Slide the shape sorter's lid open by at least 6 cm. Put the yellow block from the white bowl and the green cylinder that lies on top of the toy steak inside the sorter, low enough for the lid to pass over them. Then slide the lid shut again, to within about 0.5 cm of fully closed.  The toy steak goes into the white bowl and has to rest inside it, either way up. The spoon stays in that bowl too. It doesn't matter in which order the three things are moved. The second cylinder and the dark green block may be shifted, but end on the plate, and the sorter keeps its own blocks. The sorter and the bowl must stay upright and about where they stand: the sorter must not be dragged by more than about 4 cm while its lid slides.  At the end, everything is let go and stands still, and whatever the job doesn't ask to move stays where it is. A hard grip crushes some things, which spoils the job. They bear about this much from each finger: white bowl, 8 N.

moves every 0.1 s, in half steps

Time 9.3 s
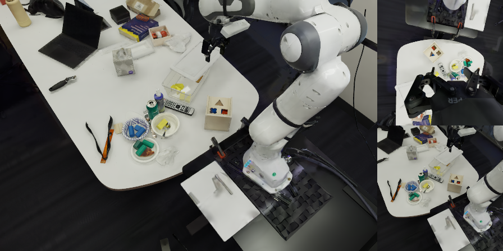C557 R532708475498598479426485435088e585607386

R509528493502510498460
R518556488505522497460
R526580483506532497460
R535592481509536495460
R539594477511538495460
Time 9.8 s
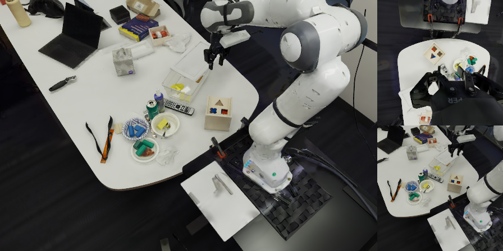C557 R535719473497598481418487445052e585607385

R539590477511540495460
R539588477511540493460
R539586477513540494464
R537586477513540494474
R537588479513540494483
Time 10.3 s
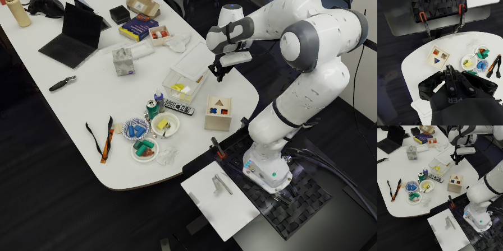C557 R541736469496599487407492465004e585607386

R535590479511540493493
R535592483511538493500
R534594485509538491500
R532596486509538491500
R530596486509538491500
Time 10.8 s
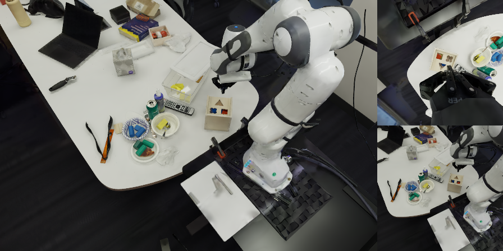C557 R546753465497600494401496487001e581607391

R528598488509538493500
R528600488509540493500
R526598489509538493500
R519572495507528495500
R515564496503518496500
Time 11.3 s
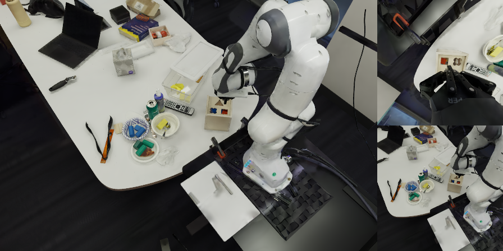C557 R550770463500600499400500508001e573610404

R510556499502512498500
R508552501502508500500
R506548501502508500500
R504536501
R503530505
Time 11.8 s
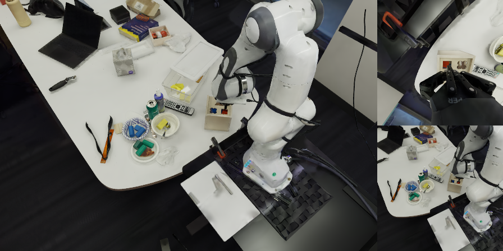C557 R552778461501600500401501512001e568614412

R503526506
R503524510
R503524510
R503524510
R501524510
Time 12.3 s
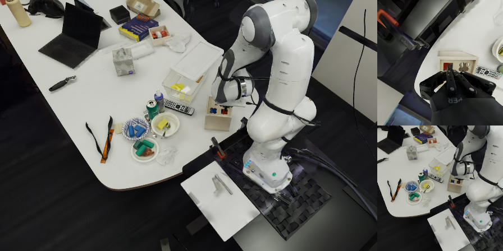C557 R552782461501600500401501513001e567616417

R501520510
R501514510
R501508510
R501504510
R501502510
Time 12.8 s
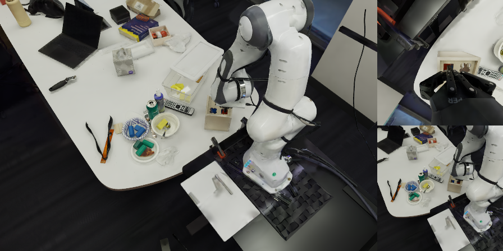C557 R552784461501600500401501513001e566618419

R501502510
R501502506
hold
hold
hold
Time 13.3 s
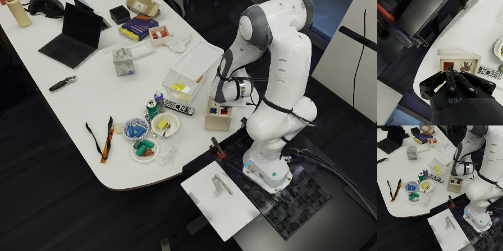C557 R552784462500600500401500513001e566619421

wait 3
R497508504
R497518506
R497526506
R497534506
R499536506
R501534508
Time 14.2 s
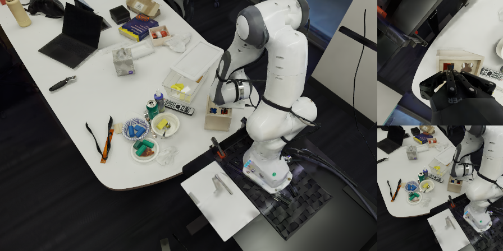C557 R551788463500600500401500513001e565621425

R503526523
R505518537
R506510559
R508504574
R510500574
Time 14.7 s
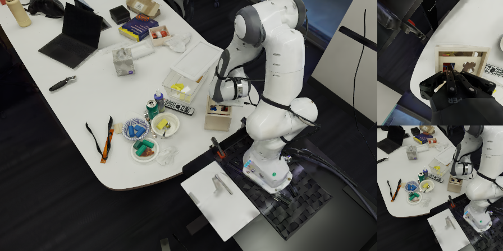C557 R552790471499600501401499513001e565624429

R512498572
R512476548
R508456527
R500448486
R491442450
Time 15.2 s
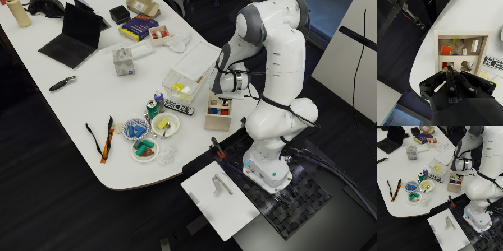C557 R552788478499600501401499513001e566624429

R481456419
R474474396
R480484410
R481498431
R482508451
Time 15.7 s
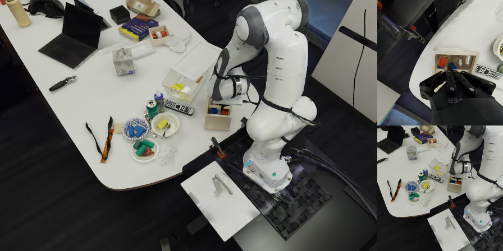C557 R548786466500600500401500510001e564621423

R482518467
R483526479
R484528496
R487528508
R488520543
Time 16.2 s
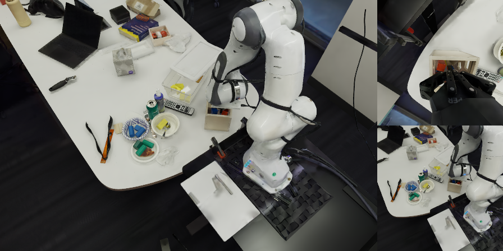C557 R546789464500600500401500510001e562623426

R488512571
R493508566
R504506575
R511504582
R513502566
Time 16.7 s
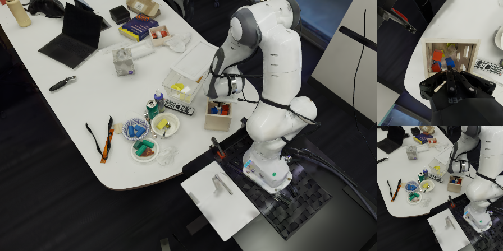C557 R545790476499600501401499513001e561626429

R512498548
R510496528
R497450504
R487406490
R461400478502486498500
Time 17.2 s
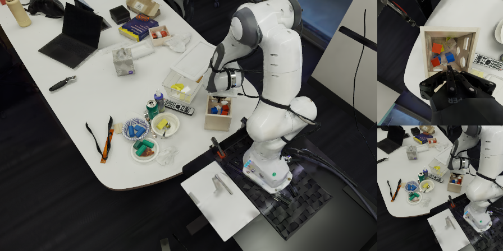C557 R544787481499600501401499512001e562625428

R434408467506476501500
R428432452508472501500
R425462441508470501540
R423480443510468501540
R424488451512468504540
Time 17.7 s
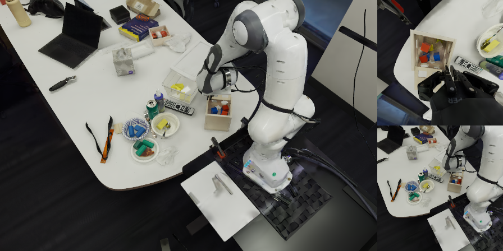C557 R529777477496600507400496493017e560619418

R422492453514468504540
R419496457514466504540
R421498459514466504540
R417502458514466504532
R415504460514464504523
